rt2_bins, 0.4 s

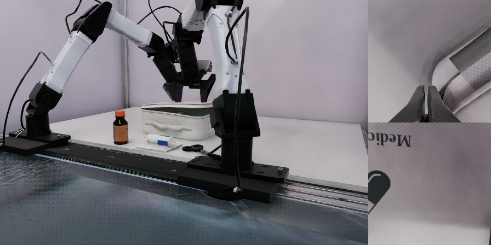R 338 -36 108, 46 1 -89, 0 -100 -1, 85. L 482 99 87, 41 -38 -83, -69 -73 -1, 0. Camera -570 -490 237, 87 46 -19, 47 -88 0

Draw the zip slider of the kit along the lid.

0 128 128 128 128 128 128 1 118 137 128 128 129 167 255
